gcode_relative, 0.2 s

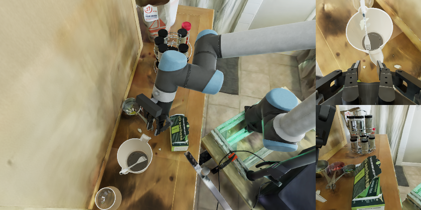R 522 182 174, 18 42 -89, 77 -63 -14, 32. Camera 483 448 891, 4 -45 -89, -100 -8 0

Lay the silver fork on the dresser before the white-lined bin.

G91 G1 X22.5 Y48.8 Z8.1 A2.0 B-1.7 C2.5 S31.7
